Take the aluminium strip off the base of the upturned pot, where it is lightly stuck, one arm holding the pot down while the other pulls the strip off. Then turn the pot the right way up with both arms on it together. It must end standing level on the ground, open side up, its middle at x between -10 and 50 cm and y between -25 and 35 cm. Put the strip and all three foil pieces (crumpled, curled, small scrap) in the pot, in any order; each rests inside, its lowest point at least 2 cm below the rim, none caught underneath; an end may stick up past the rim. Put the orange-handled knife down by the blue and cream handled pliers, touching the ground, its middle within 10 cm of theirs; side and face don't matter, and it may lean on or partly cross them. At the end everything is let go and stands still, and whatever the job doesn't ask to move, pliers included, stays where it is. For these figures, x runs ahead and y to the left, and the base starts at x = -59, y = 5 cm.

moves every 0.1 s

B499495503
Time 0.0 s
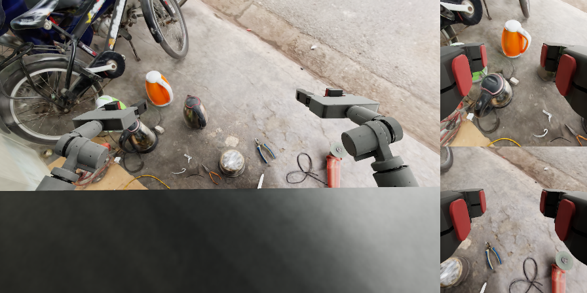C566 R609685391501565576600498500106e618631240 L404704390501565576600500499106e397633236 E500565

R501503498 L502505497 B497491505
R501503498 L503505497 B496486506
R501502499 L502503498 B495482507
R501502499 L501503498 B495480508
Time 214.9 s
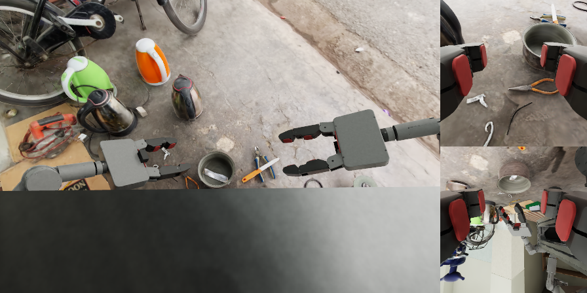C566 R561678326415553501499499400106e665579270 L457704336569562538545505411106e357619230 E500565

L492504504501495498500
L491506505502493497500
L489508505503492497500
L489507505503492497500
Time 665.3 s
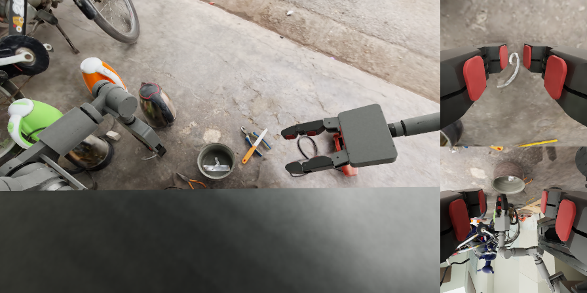C566 R561670318415553500499500400106e668573261 L425730345506600502578497437040e391612279 E500565

hold
hold
hold
hold
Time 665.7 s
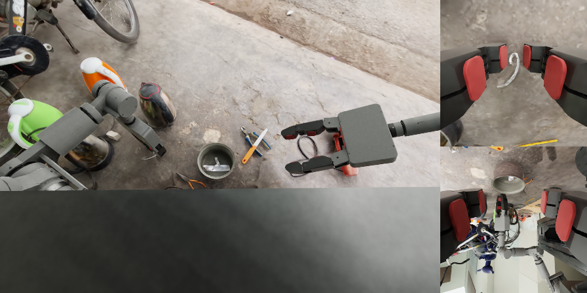C566 R561670318415553500499500400106e668573261 L425730345506600502578497437039e391612279 E500565

hold
hold
hold
hold
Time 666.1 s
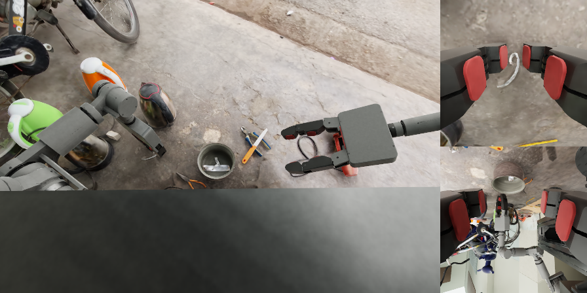C566 R561670318415553500499500400106e668573261 L425730345506600502578497437040e391612279 E500565

hold
hold
hold
hold
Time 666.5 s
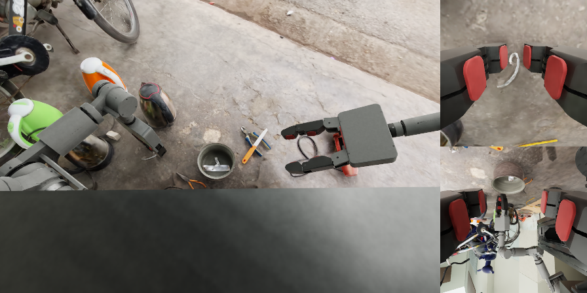C566 R561670318415553500499500400106e668573261 L425730345506600502578497437040e391612279 E500565

hold
L499500499500499501496
L499501498501498502500
L498502498
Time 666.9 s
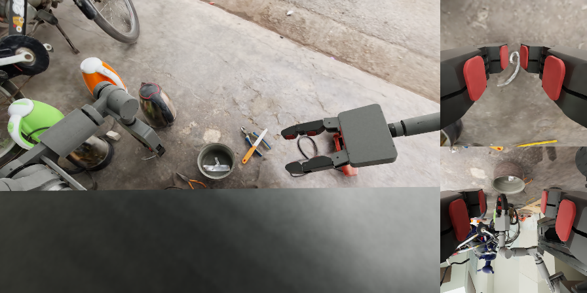C566 R561670318415553500499500400106e668573261 L424730345504600503579499438034e392613279 E500565

L498501498500500500506
hold
hold
hold
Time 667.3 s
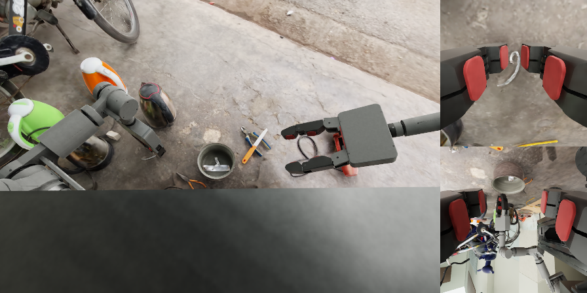C566 R561670318415553500499500400106e668573261 L424730344504600503578499438035e391613278 E500565

hold
hold
hold
hold
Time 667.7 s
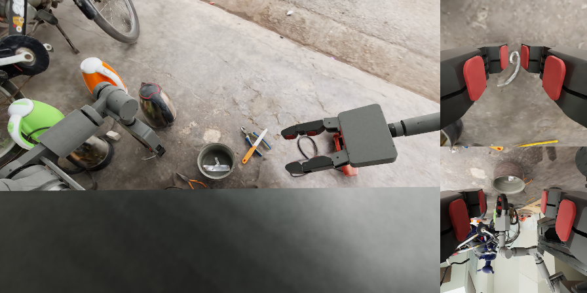C566 R561670318415553500499500400106e668573261 L424730344504600503578499437034e391613278 E500565

hold
L500501499500499501505
hold
hold
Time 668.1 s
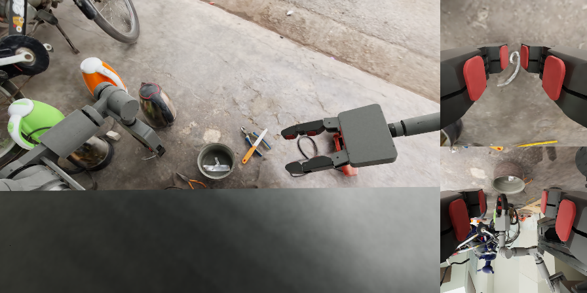C566 R561670318415553500499500400106e668573261 L424730345504600503578499438034e392613278 E500565

hold
hold
L500500499499500500496
L500500499499501499500
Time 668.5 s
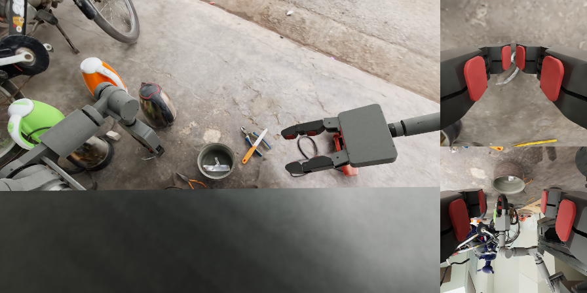C566 R561670318415553500499500400106e668573261 L424730344504600502579498438023e392613278 E500565

L500500499500501499511
hold
hold
hold
